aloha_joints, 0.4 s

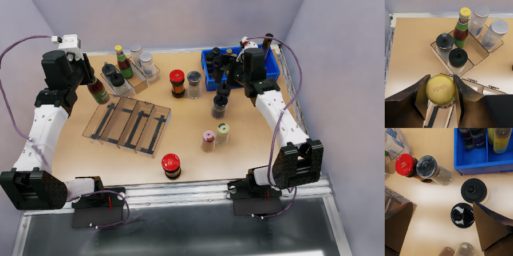R joints 8 75 65 -21 -9 19, 383 -207 242, 81 29 -51, 11 -93 -35, 86. L joints -2 70 67 -18 -2 -1, 396 299 297, 93 -1 -37, 0 -100 0, 32. Camera -200 -49 955, 46 -2 -89, -6 -100 0
[-0.028, 1.227, 1.170, -0.310, -0.027, -0.014, 0.37, 0.145, 1.308, 1.128, -0.358, -0.165, 0.326, 1.00]

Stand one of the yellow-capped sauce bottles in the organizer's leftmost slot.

[-0.009, 1.215, 1.039, -0.159, -0.027, -0.013, 0.17, 0.145, 1.308, 1.128, -0.358, -0.165, 0.326, 1.00]
